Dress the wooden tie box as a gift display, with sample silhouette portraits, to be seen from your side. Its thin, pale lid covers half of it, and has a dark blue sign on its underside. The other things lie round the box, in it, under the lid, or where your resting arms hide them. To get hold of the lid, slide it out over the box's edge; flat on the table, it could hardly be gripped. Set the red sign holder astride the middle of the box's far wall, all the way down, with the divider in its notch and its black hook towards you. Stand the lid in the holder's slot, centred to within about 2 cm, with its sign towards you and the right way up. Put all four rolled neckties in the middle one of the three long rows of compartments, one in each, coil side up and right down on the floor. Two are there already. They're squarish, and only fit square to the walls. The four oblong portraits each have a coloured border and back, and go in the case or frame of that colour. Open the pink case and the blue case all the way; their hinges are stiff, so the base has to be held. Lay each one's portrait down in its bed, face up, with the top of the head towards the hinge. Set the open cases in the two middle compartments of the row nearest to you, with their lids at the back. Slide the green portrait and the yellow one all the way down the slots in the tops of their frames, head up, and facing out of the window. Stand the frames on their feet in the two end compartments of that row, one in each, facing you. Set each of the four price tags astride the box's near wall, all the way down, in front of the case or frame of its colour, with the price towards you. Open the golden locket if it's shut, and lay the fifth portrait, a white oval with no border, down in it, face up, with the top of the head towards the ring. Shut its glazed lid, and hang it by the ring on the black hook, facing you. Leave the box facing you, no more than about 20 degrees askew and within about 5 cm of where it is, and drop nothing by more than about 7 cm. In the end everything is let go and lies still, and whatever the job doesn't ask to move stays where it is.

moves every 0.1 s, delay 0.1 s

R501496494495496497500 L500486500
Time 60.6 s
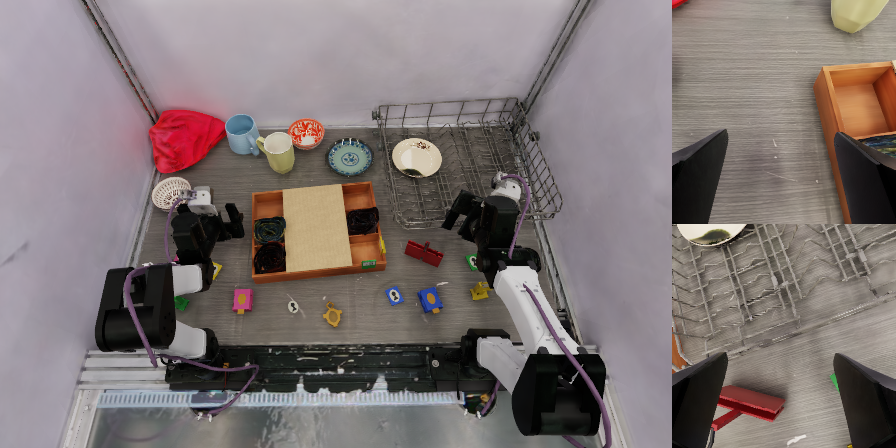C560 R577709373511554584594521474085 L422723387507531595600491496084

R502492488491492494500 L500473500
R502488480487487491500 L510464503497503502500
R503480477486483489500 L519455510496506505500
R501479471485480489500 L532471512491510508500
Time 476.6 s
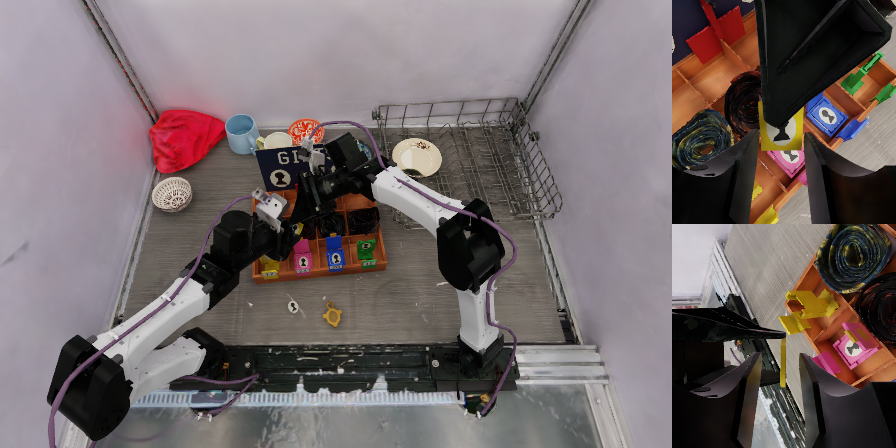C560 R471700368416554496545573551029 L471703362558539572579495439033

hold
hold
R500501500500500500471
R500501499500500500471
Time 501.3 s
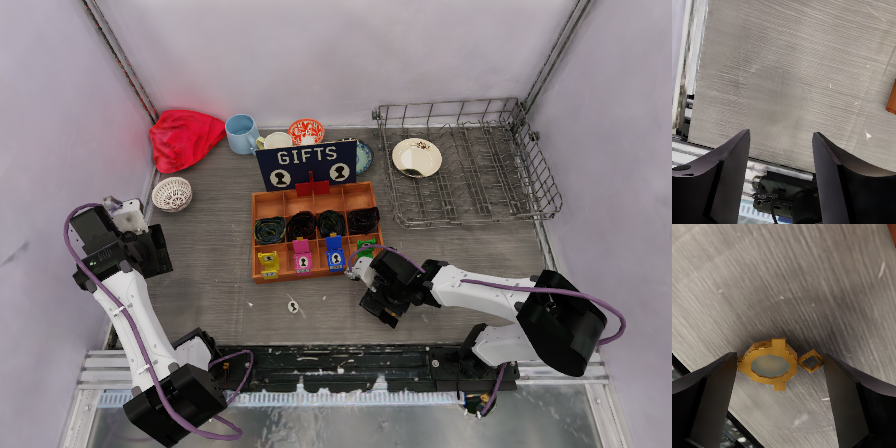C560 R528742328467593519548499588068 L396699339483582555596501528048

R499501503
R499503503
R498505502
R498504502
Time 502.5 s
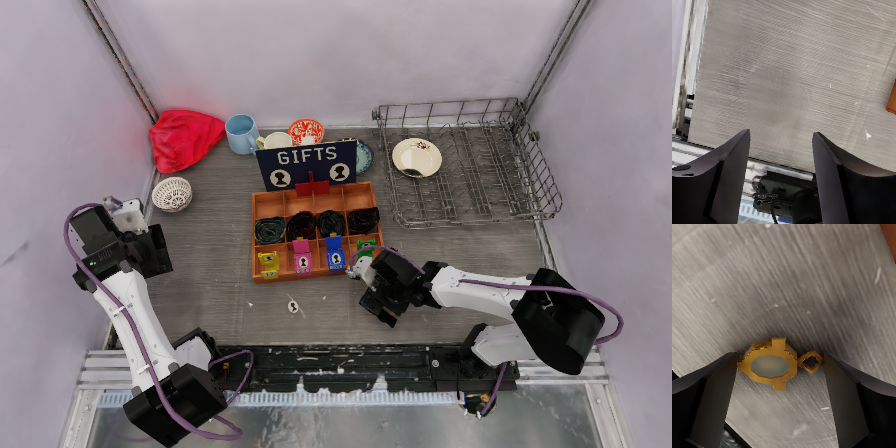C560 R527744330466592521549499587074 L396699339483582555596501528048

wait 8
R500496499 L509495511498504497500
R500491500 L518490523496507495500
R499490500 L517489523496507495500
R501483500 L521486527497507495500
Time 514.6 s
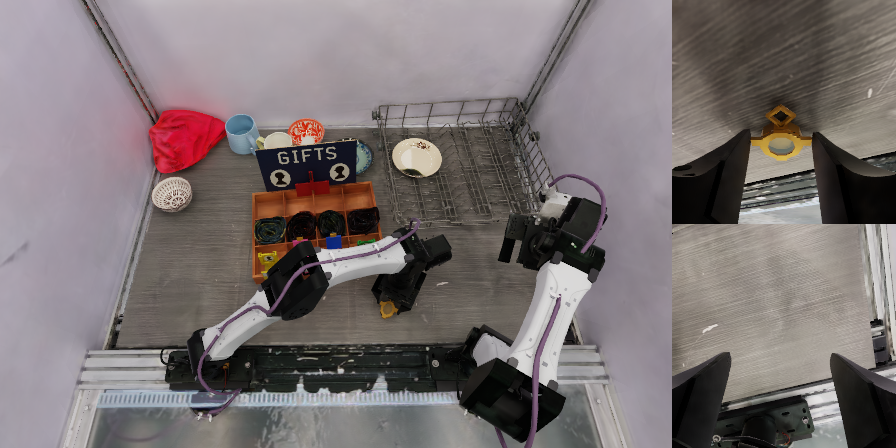C560 R600698341515582555597499475080 L530744329500600501588500452047

L501473499520500489490
L504468500526501485490
L512464504530501481490
L517464508531500478490
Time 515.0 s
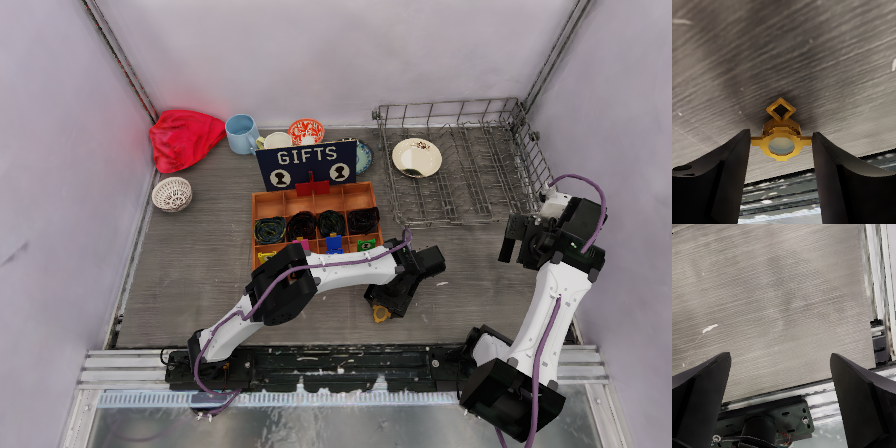C560 R600698341515582555597499475080 L525742326503599513587504451047

L519466511532499477490
L519469512532498477490
L518470511532498477490
L518469510532498476490
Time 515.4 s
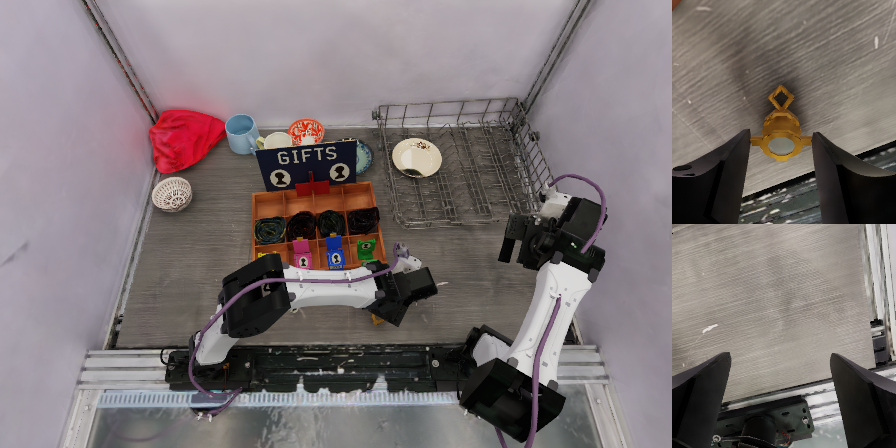C560 R600698341515582555597499475080 L524739324516592536587504450047

L518466510532498475490
L518464510533497475490
L518465509533497475490
L516466508532497475490
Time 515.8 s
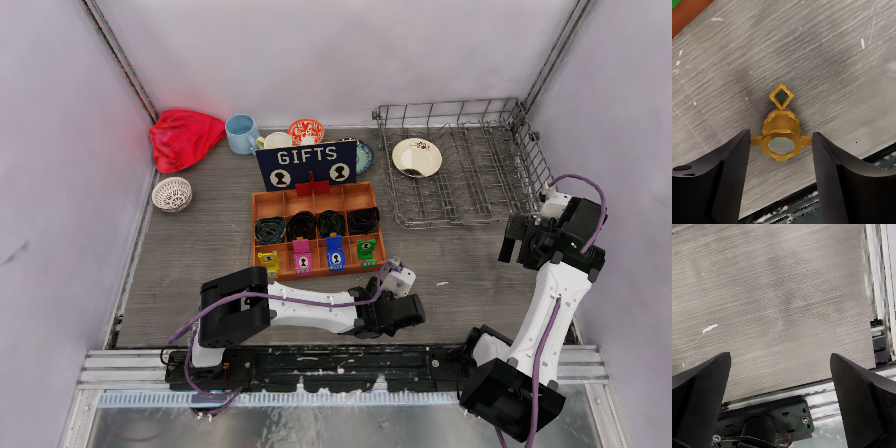C560 R600698341515582555597499475080 L524737324529577556586505450047

L514466506532497475490
L511467505531497476490
L510468504530497477490
L508469503528497478490
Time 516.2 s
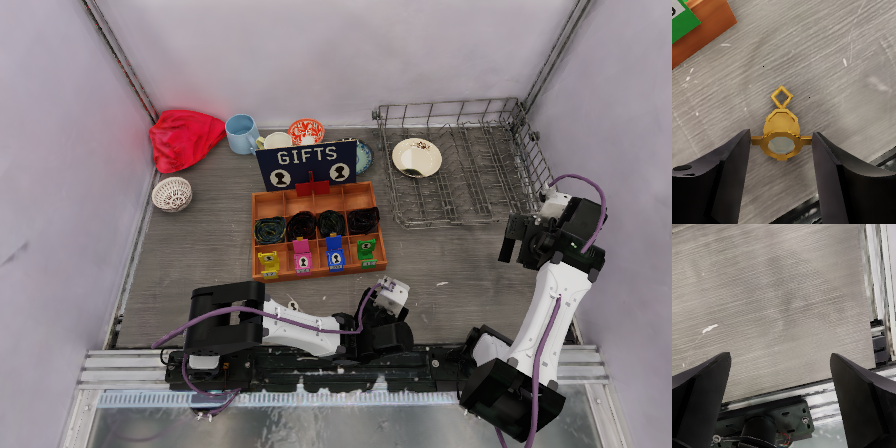C560 R600698341515582555597499475080 L525735323540554574586504450047

L507471502525497480490
L507472502523496481490
L506475501522496482490
L504475501520496483490
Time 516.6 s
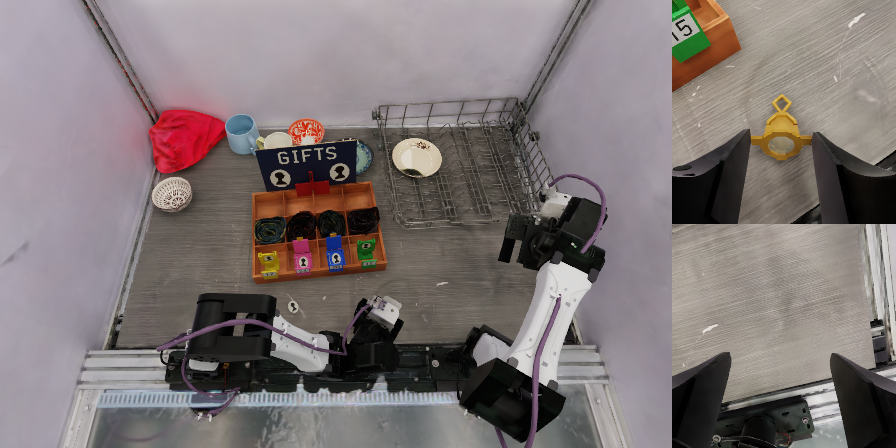C560 R600698341515582555597499475080 L525733322547533582586504449047

L502475500518496484490
L502474499516496484490
L501475498515496485490
L500477499511496487490
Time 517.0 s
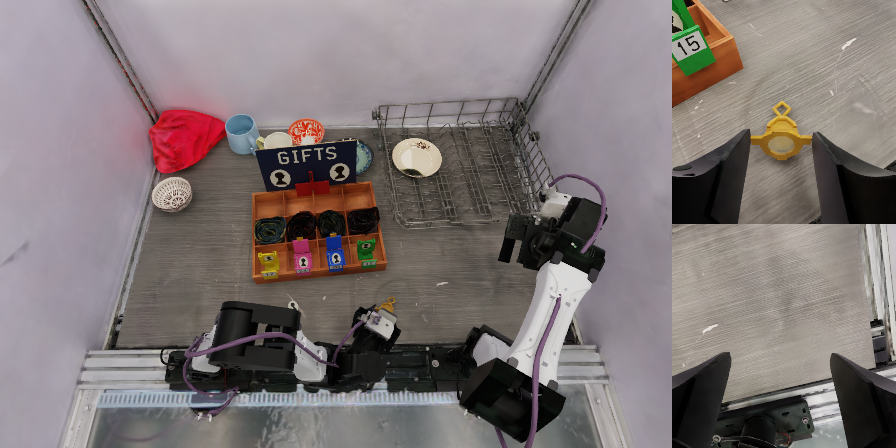C560 R600698341515582555597499475080 L526733322549517585586504449047

L499478499507496489490
L499479500503497491490
L499482500502497493490
L499487499501498495490
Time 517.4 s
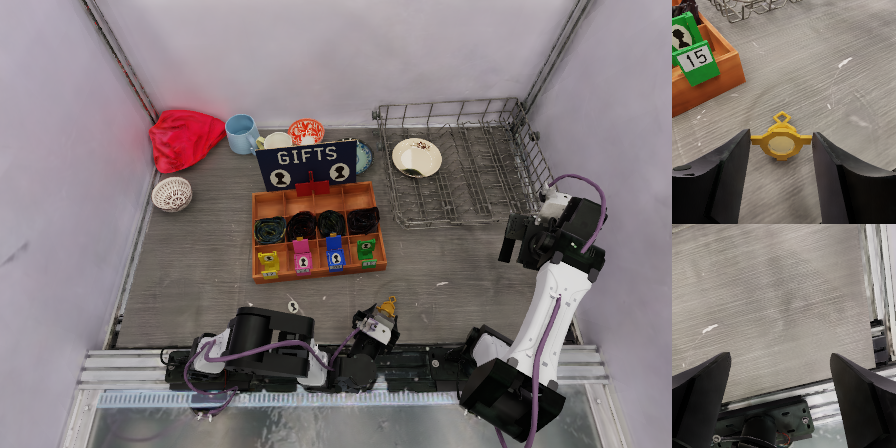C560 R600698342515582555597499475080 L526730322549506587587502451047

L499488499501498495490
L499490498501499496490
L500492498500500497490
L500495499
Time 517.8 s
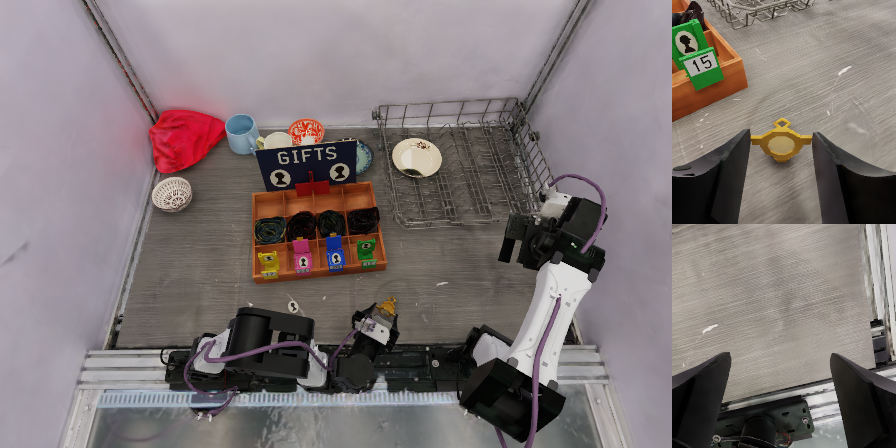C560 R600698342515582555597499475080 L526728322548504588588500452047

L500497500
L501497500
L501497500
L502496500
L501497500
L501498500
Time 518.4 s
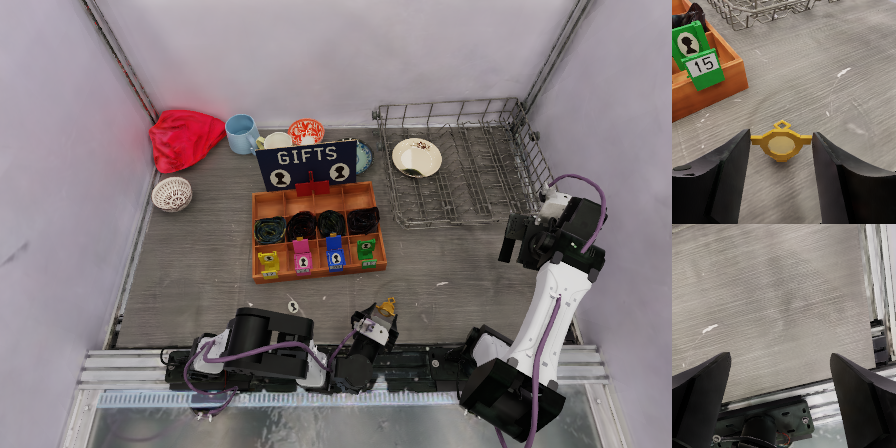C560 R600698342515582555597499475080 L526727322548504588588500452047

hold
L500502500
L500503500
L500503500
L500502500500500501518
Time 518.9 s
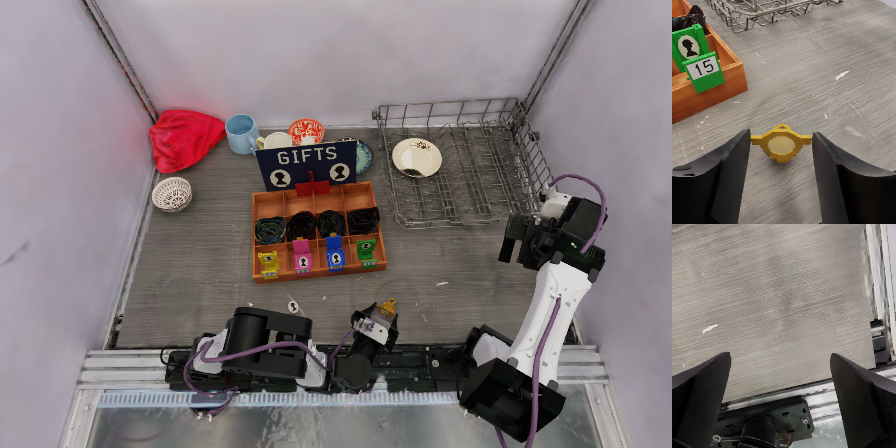C560 R600698342515582555597499475080 L526726322548503588588499452047

L500502500500500501518
L500502500500500501517
hold
hold
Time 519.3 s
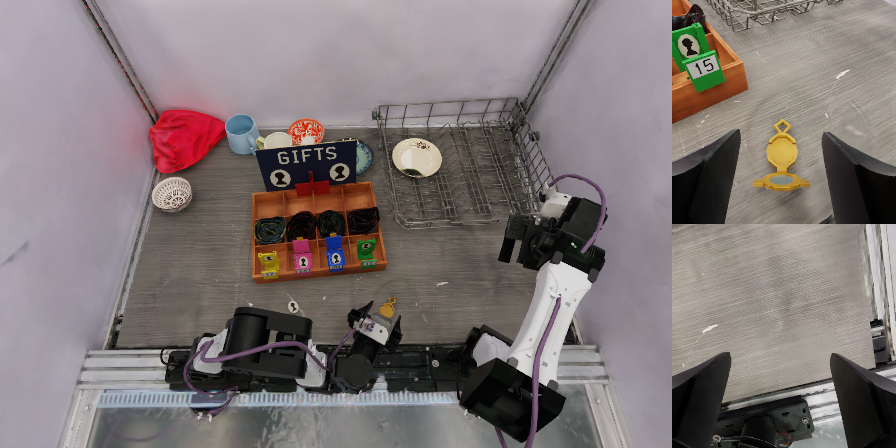C560 R600698342515582555597499475080 L526727322548504588588499452064

hold
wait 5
L501487502
L501475503
L503471510497499501500
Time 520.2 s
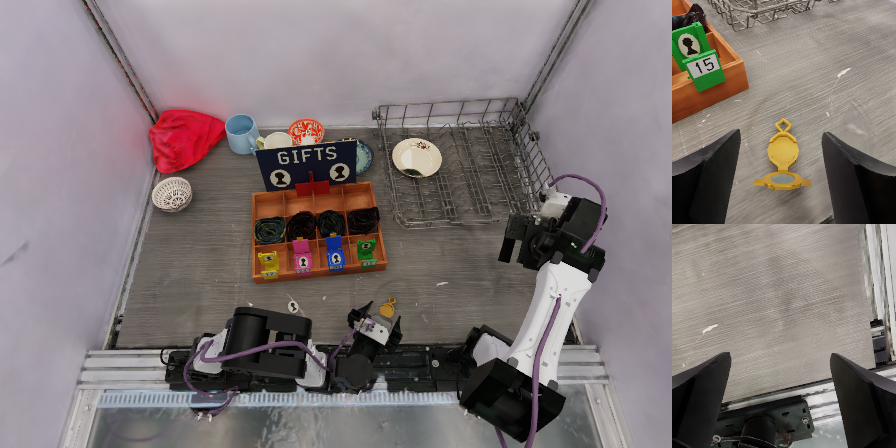C560 R600698342515582555597499475080 L525726322548504588588500452064

L507472516494500501500
L505485524490499504500
L505496527488500506500
L499502525485500508500
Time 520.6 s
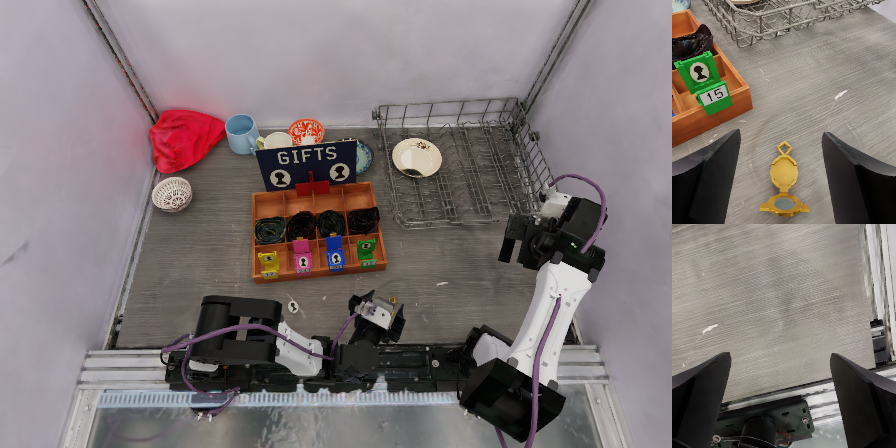C560 R600698342515582555597499475080 L526717327547508588589497454064

L495504522483499508500
L487503521481497507500
L481503519479496506500
L472507517477494506494
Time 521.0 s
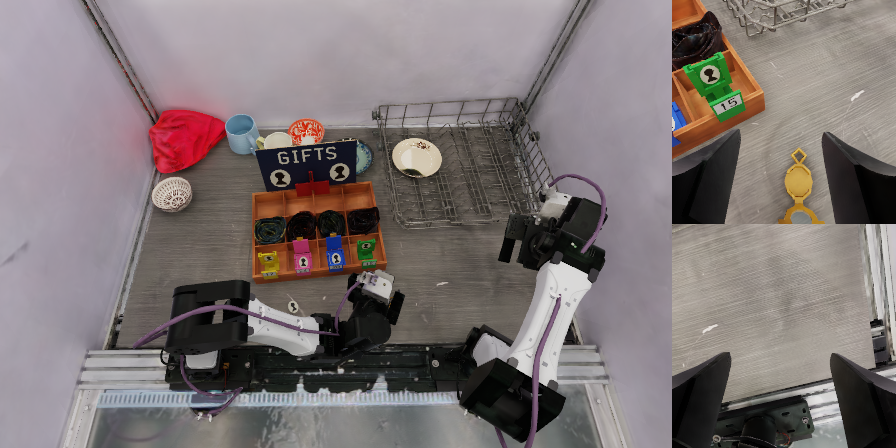C560 R600698342515582555597499475080 L524716334543524587590495456064

L465510515475492507494
L460512510475490506495
L457514506474488506500
L455515501475486505500
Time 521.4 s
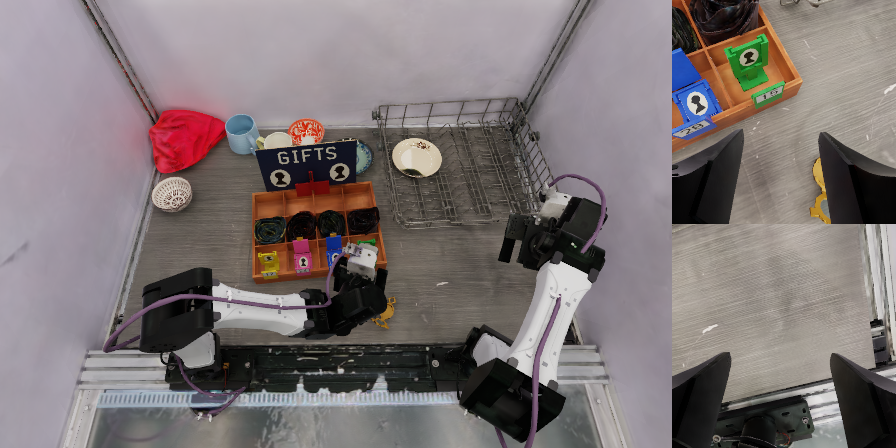C560 R600698342515582555597499475080 L513718340534545582594491466058

L454514499475485504500
L453513496477484504500
L453512494478483503500
L455511491479482503500
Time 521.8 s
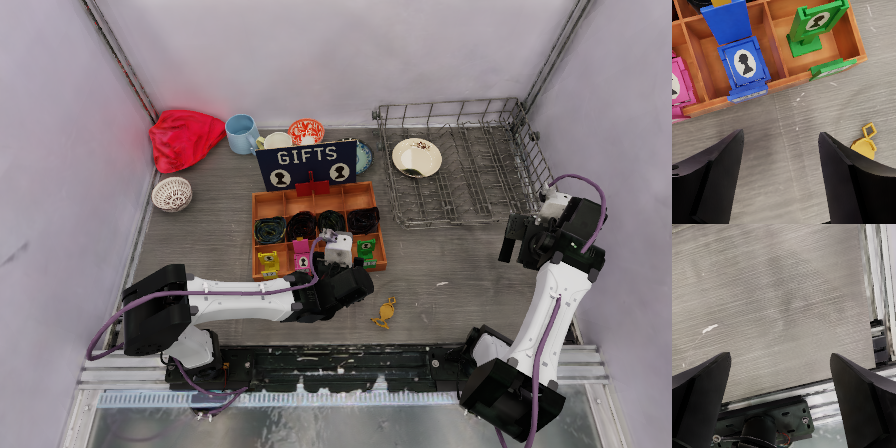C560 R600698342515582555597499475080 L501722341522563575597489480058

L456510489479481503500
L456509487480480503500
L457507486481479503500
L458504484482478503500
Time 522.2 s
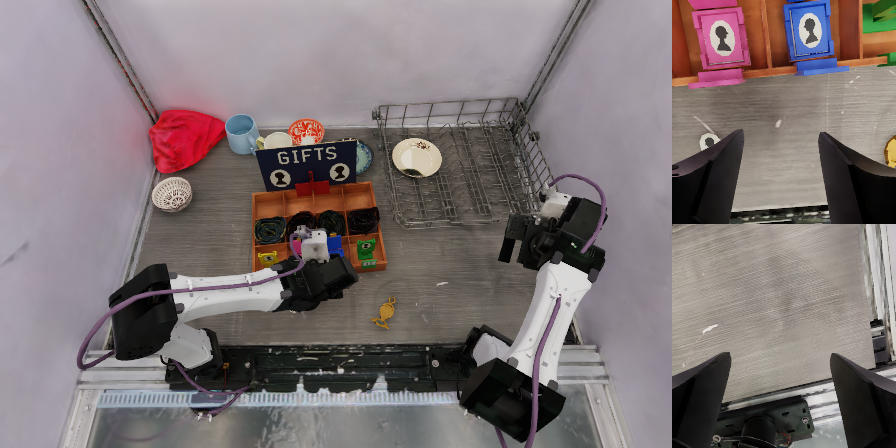C560 R600698342515582555597499475080 L486726338505579561600491503058

L459502483483478503500
L470500486487484503500
L474500487489485503500
L478501488490487503500
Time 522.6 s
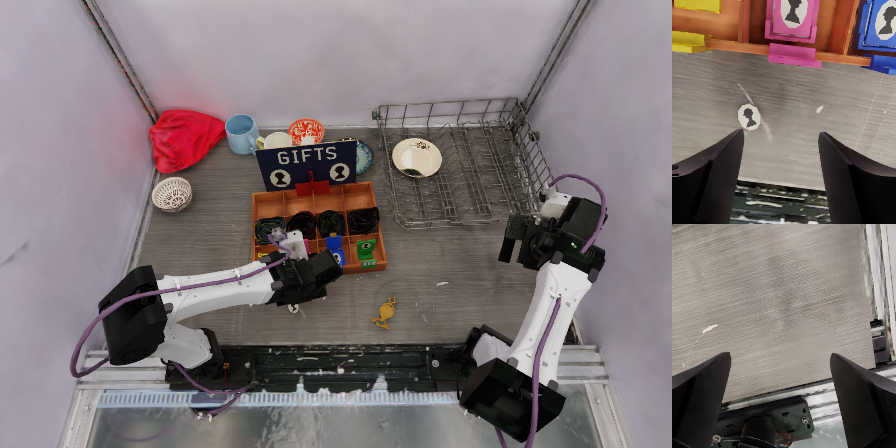C560 R600698342515582555597499475080 L475727333493587549597495523058

L478502489491487503500
L481500492493489502500
L487503494495493502500
L490507496497496502500
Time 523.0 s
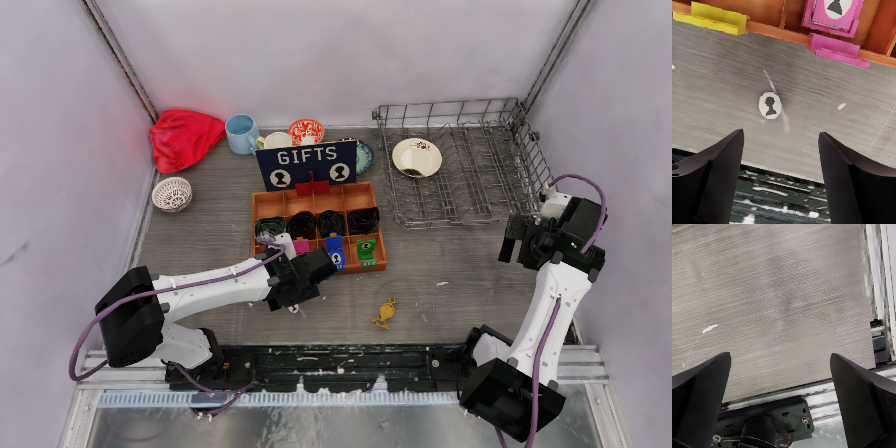C560 R600698342515582555597499475080 L470728331488591541594497534058

L492511497498497503500
L492514497498498503500
L494514499498498503500
L495514500499498502500
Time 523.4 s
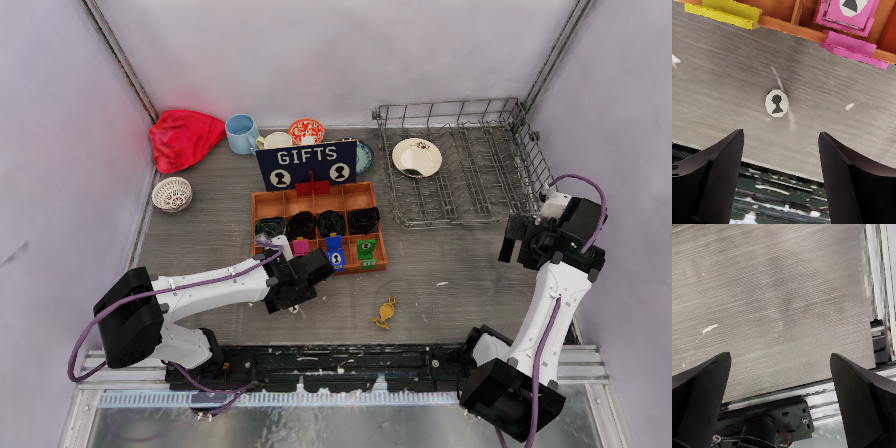C560 R600698342515582555597499475080 L469729329487591539593498536058

L496513501
L495511501499499503500
L496509501499499503500
L496508501499499503500
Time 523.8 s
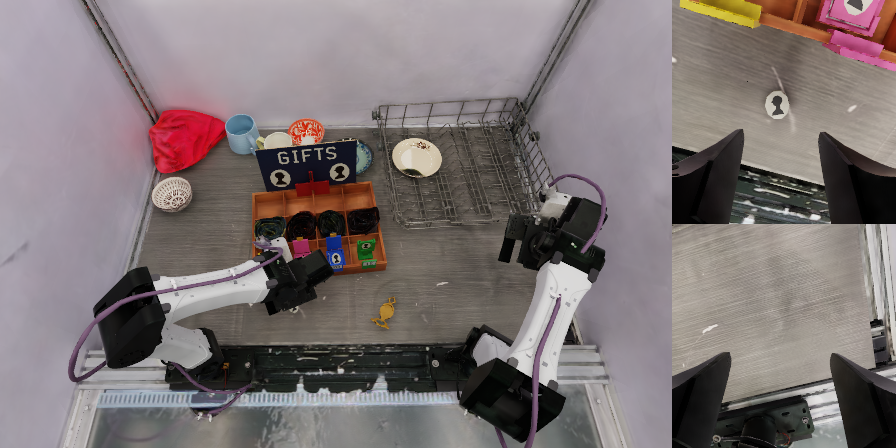C560 R600698342515582555597499475080 L469731329487591539593498537058

L495508501499499503500
L495508501499499504500
L495507500499499504500
L496504500
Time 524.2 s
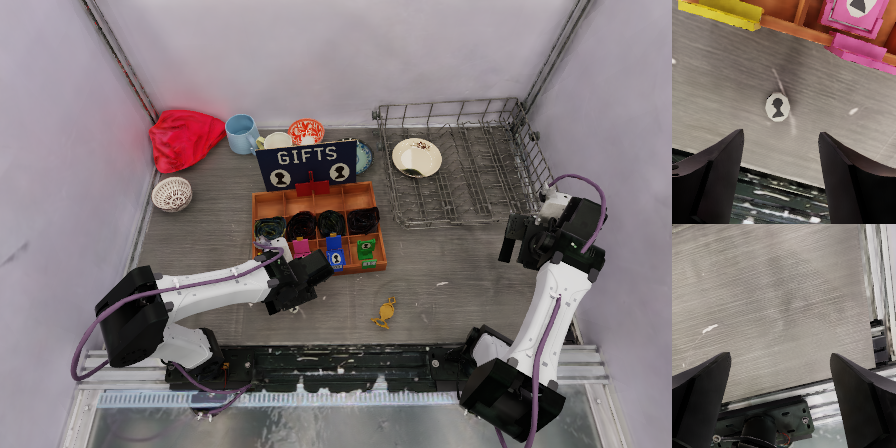C560 R600698342515582555597499475080 L468732329486592538593499537058

L498501501
L498499501
L498500501
hold
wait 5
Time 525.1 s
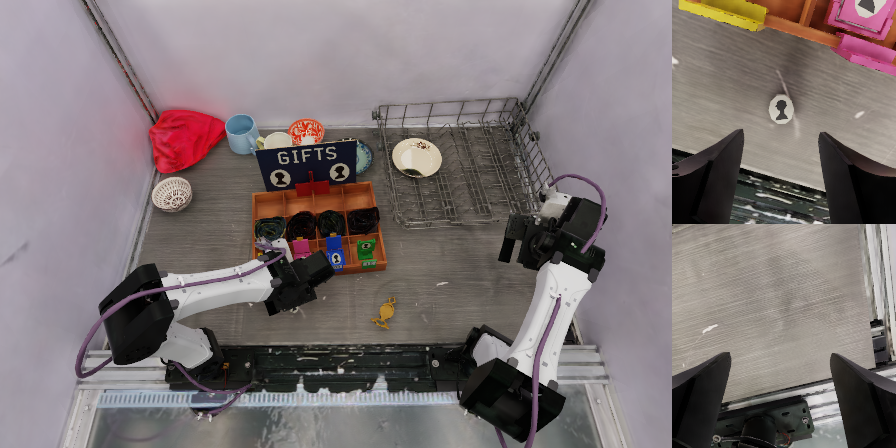C560 R600698342515582555597499475080 L468733329484592537593500538058

hold
hold
hold
L500509500500500500484
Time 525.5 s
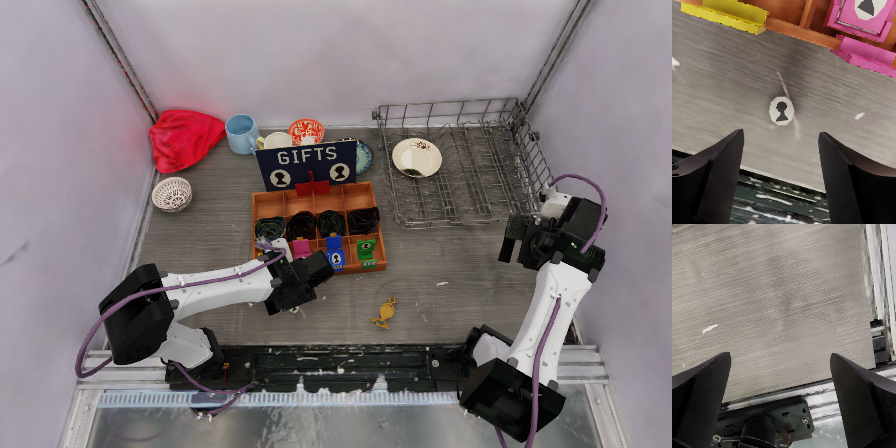C560 R600698342515582555597499475080 L468733330484591538593501538058

L500516501500500500484
L500518501500500500488
L503518503
L506514504
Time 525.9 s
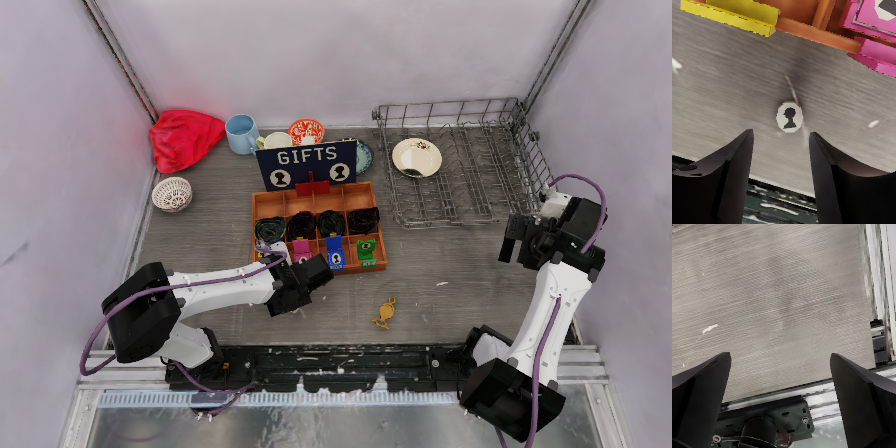C560 R600698342515582555597499475080 L466737329482591537592503538042

L506513504501500497500
L506512504
L505510503
L506509503
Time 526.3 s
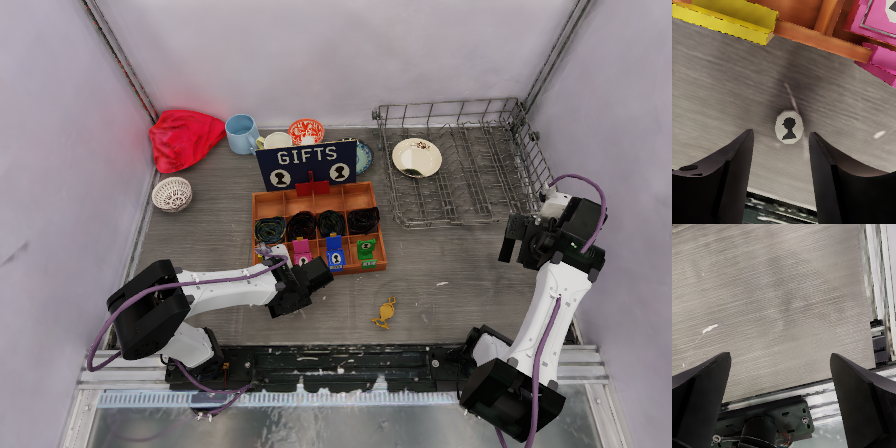C560 R600698342515582555597499475080 L466741329483591537592502538042

L505509502
L505509502
L504507501
L505505501
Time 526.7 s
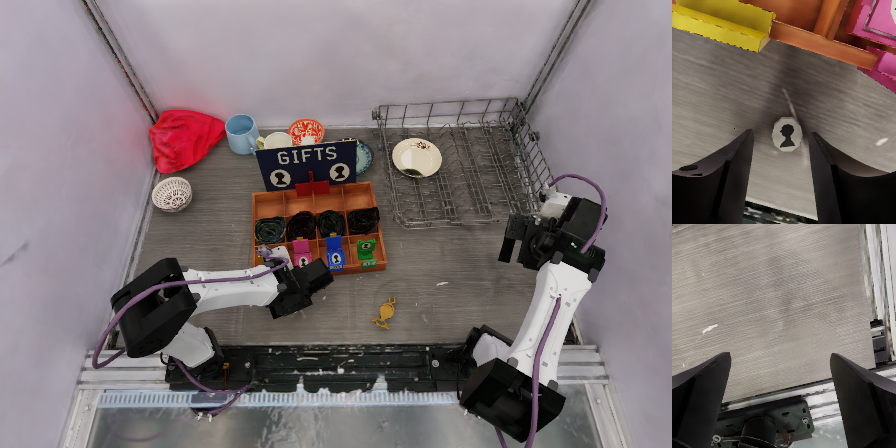C560 R600698342515582555597499475080 L466743330483591537592501539042

L505502501
L504502501
L503502500
L503502500
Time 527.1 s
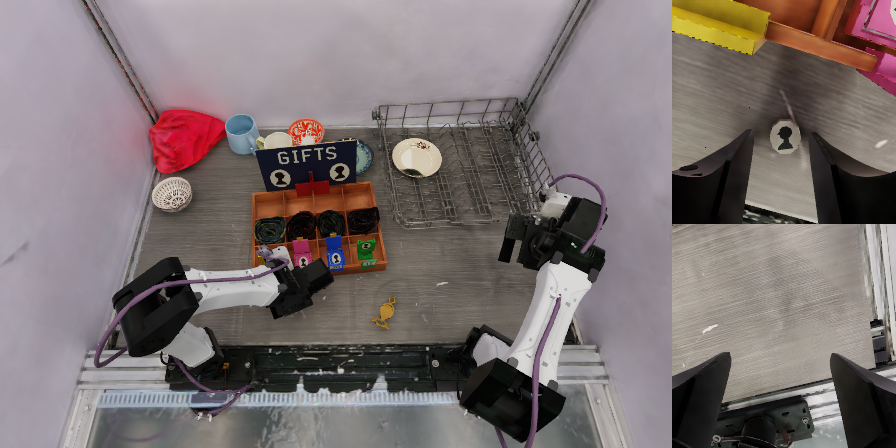C560 R600698342515582555597499475080 L467744330483591538592501539042

L503501500
L502501500
L502501500
L503501500
L502501500
L502501500
L502501500
L502501500
L502501500
L502501500500500500460
L502501500500500500460
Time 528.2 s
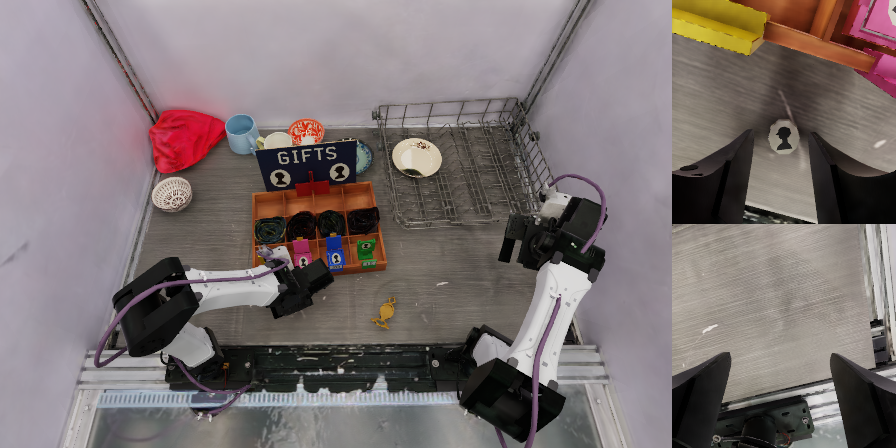C560 R600698342515582555597499475080 L467744330484591538592500539035

L500501499499500500473
L500501498499500500477
L500501498499500500477
L500501498499500500477
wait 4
L500501498
hold
hold
L500501498
L500501498
hold
hold
hold
L500501498
L505489499499502500490
L510477499499504500490
L524473501498510500490
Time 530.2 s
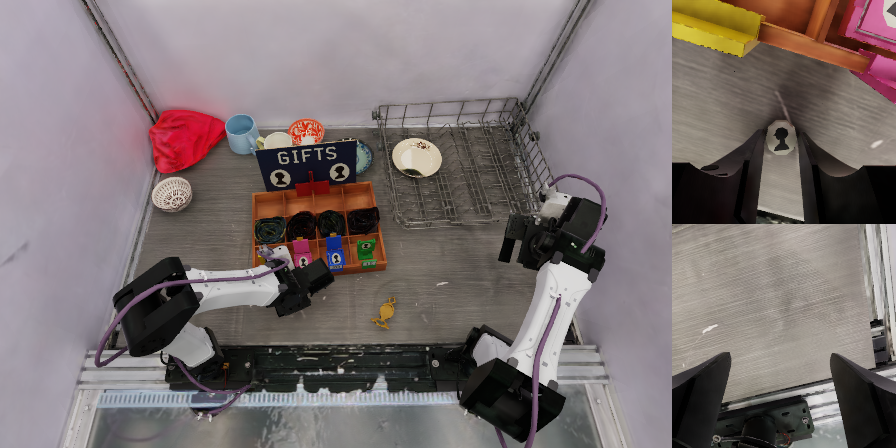C560 R600698342515582555597499475080 L468743331484591538592500538024

L538471503498515499490
L542476502498518500490
L543481498497521501490
L543482497497522501490
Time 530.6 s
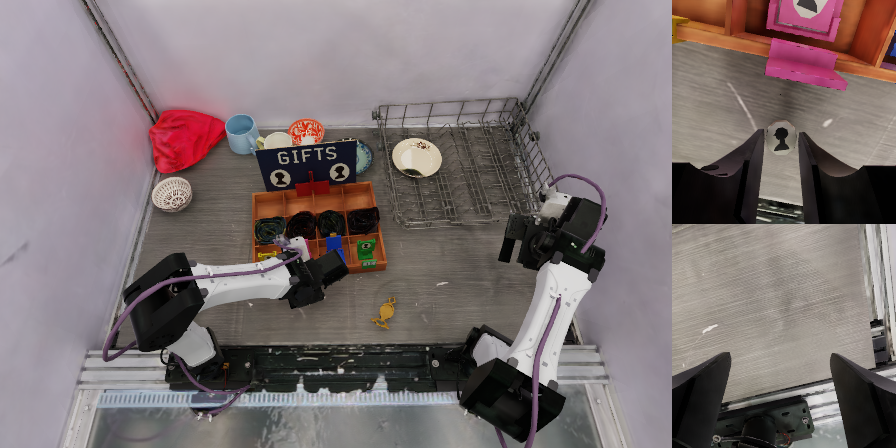C560 R600698342515582555597499475080 L478738333490591540596498528024

L541482496497521501490
L544482496498521500490
L545482494498522500490
L542483493498521500490
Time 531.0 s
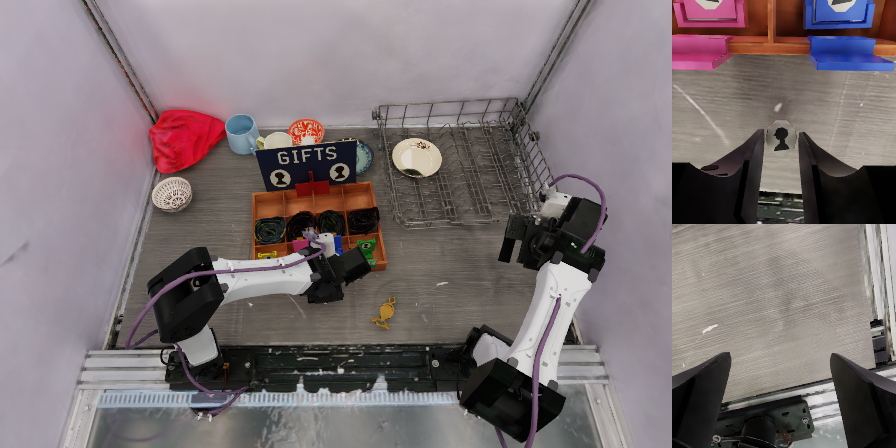C560 R600698342515582555597499475080 L489735334495591540599500512024

L544483492498522500490
L544483490499522500490
L542484490499521500490
L543484488499522499490
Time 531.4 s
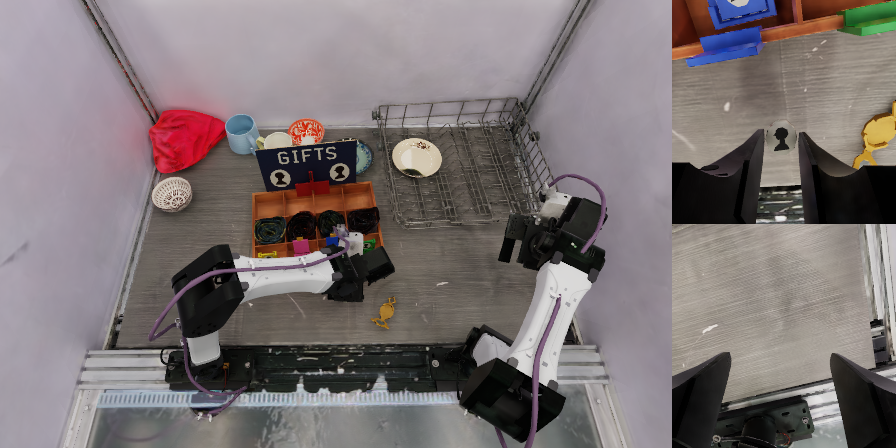C560 R600698342515582555597499475080 L504733333503592540600500491024

L544484487499522499490
L540485487500520499490
L543486485500522499490
L541487483500522499490
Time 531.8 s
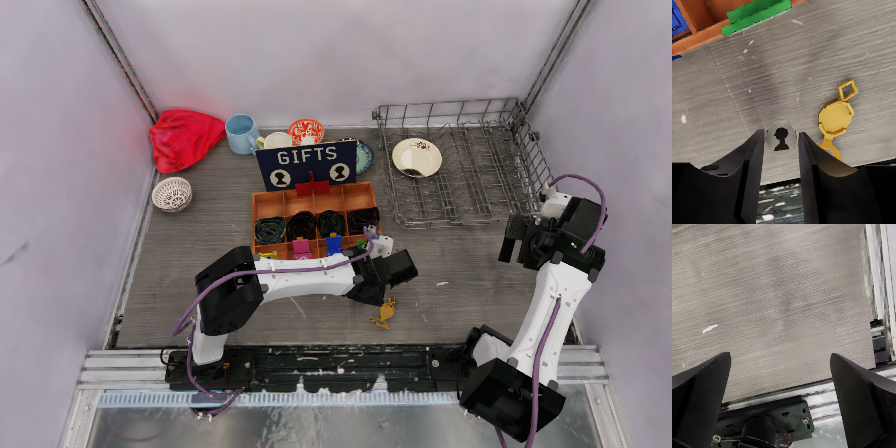C560 R600698342515582555597499475080 L516732332511591539596501473024

L538487484500520499490
L530495486500516499490
L520501489500512499490
L515505491499509499490
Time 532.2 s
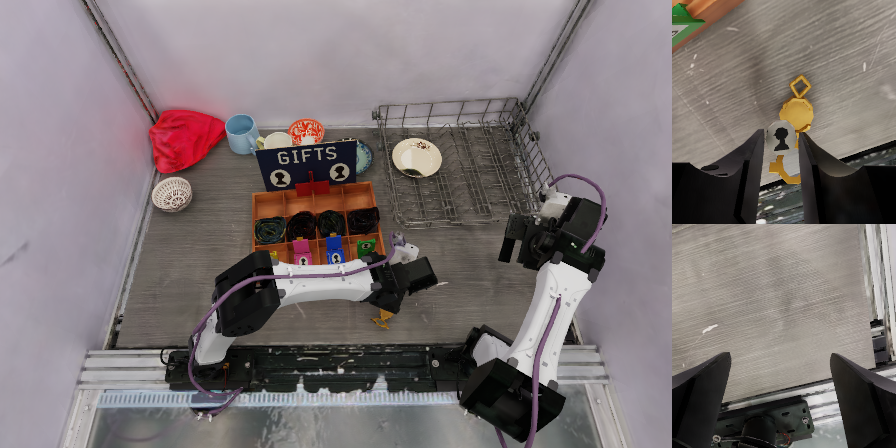C560 R600698342515582555597499475080 L525733329516591538590502457024

L514500493499506497490
L513499494500505496490
L512497494500504495490
L511498494500503495490
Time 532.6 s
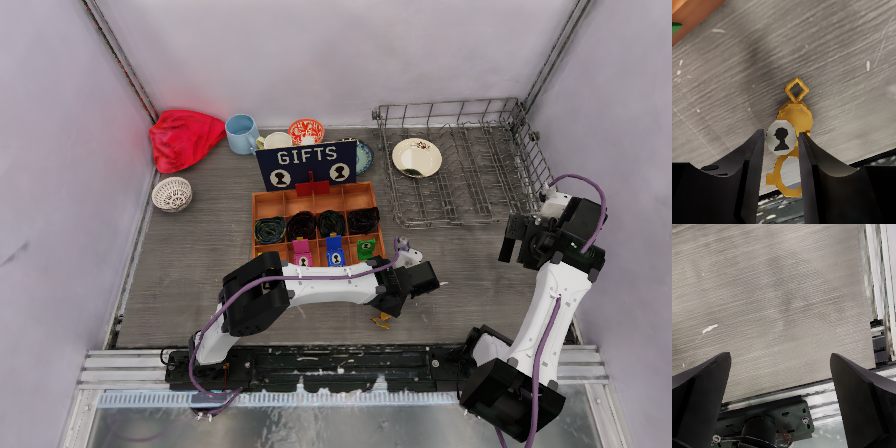C560 R600698342515582555597499475080 L527736328516592537589503454024

L508502493499503497490
L506505493499503498490
L505506493499503498490
L505504492499503498490
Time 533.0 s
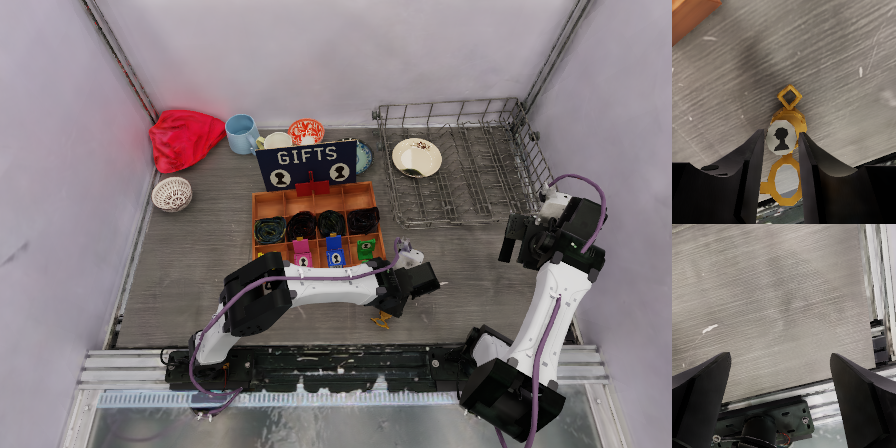C560 R600698342515582555597499475080 L528738329518591537589502453024

L505500492499503498490
L506496493499502497490
L506495493499502497490
L505495493499502498490
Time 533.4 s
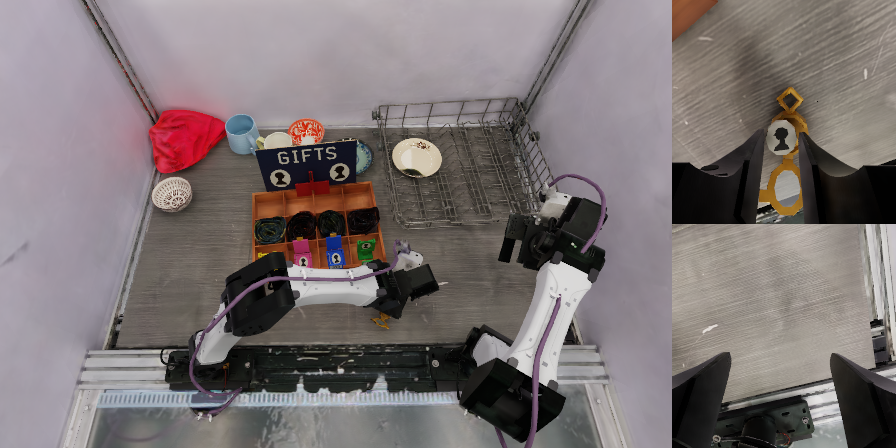C560 R600698342515582555597499475080 L528740328518591537588502453024

L505495492499502498490
L504495493499502498490
L503495495
L502495498
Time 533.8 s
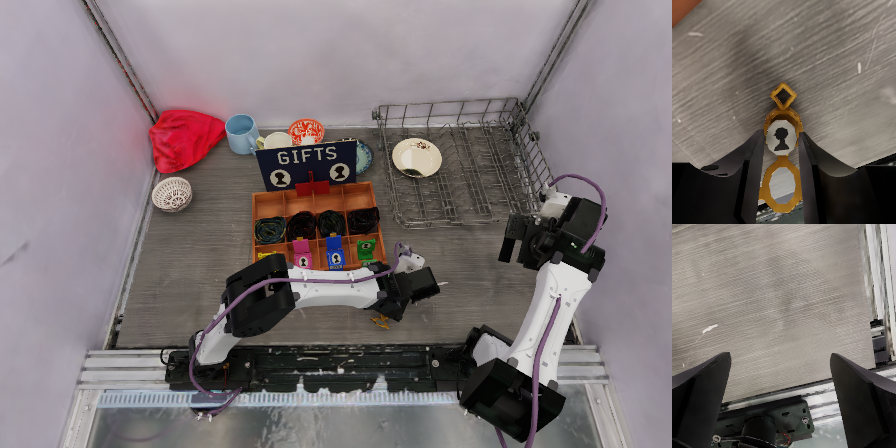C560 R600698342515582555597499475080 L528740327519591536588501452024

L501495501
L501495501
L501495501
L500495502
L500495502
L501495502
L501495501
L501496501
L501496501
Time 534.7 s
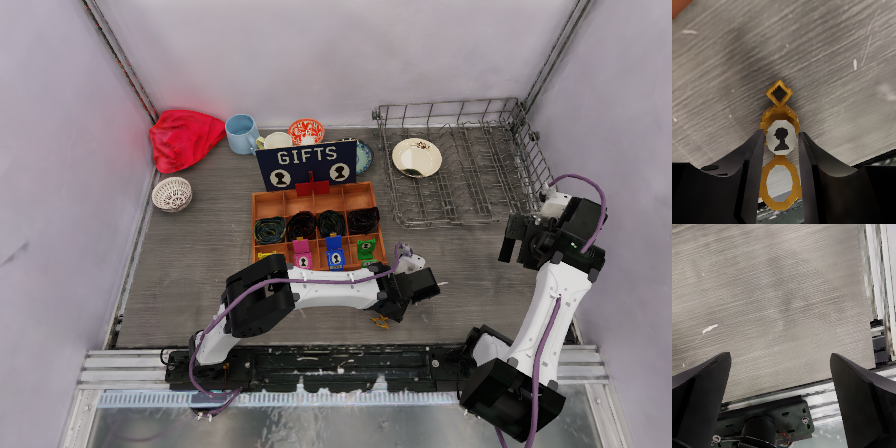C560 R600698342515582555597499475080 L529740326519591536587500452024

L500498501
hold
hold
hold
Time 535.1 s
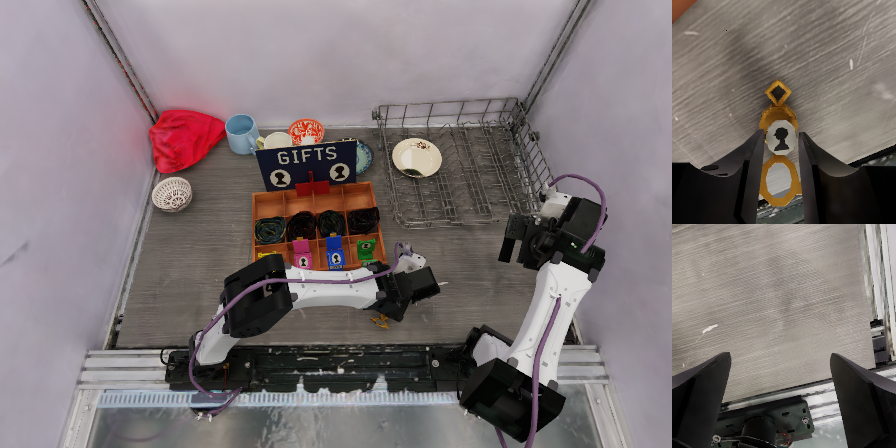C560 R600698342515582555597499475080 L529739326520591536587500451024

L499503502
L498505503499500501490
L497507504
L498507503
L498507503
L498506503
